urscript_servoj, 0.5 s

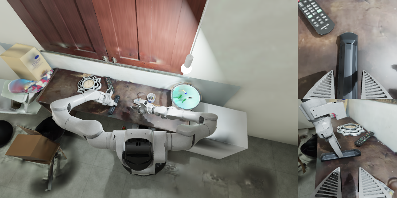R joints -38 -59 -91 -123 54 -12 -11, 437 98 139, 43 75 -50, 87 -49 0, 39. L joints 3 71 115 -105 -105 36 25, 495 302 40, 31 -9 -95, -27 -96 0, 61. Camera -200 -41 1403, 49 0 -87, 2 -100 1
servoj([-0.6674, -1.0263, -1.5871, -2.1545, 0.9474, -0.2023, -0.1934]) # right
rq_move(171) # right
servoj([0.0464, 1.2336, 2.0089, -1.8374, -1.8246, 0.6213, 0.4281]) # left
rq_move(125) # left

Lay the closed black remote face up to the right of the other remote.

rq_move(169) # right
servoj([0.0563, 1.1064, 2.0036, -1.6831, -1.8585, 0.6891, 0.3852]) # left
rq_move(123) # left
